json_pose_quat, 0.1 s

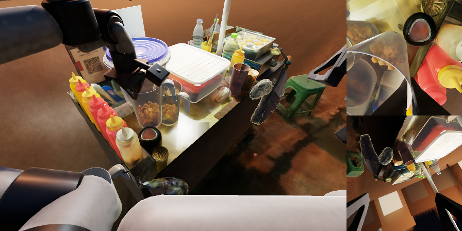R 320 -248 339, 78 2 -63, 29 88 39, 89. L 419 176 236, 1 -3 -100, -90 43 -2, 4. Base. Camera 65 60 516, 70 1 -71, 1 -100 0
{"right": {"position": [0.320, -0.248, 0.339], "rotation": [0.416, 0.221, 0.875, 0.115], "gripper": 0.089}, "left": {"position": [0.419, 0.176, 0.236], "rotation": [0.001, 0.533, -0.846, 0.015], "gripper": 0.004}, "base": [0.000, 0.000, 0.000]}

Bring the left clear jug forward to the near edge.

{"right": {"position": [0.320, -0.249, 0.339]}, "left": {"position": [0.411, 0.165, 0.274], "rotation": [-0.002, 0.528, -0.849, 0.017], "gripper": 0.000}, "base": [0.000, 0.000, 0.001]}
